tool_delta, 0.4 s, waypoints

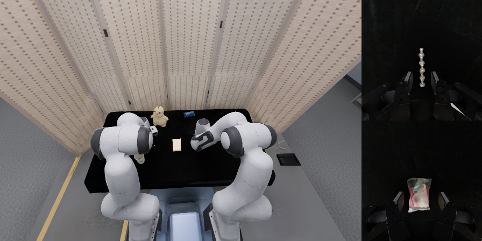R 156 1076 597, 0 100 -1, -7 -1 -100, 58. L -249 1060 600, 0 100 1, 51 1 -86, 32. Camera 1109, 1 78 63, 100 -1 0

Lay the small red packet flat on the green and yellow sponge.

R496493519500499500501 L500499500499500500501
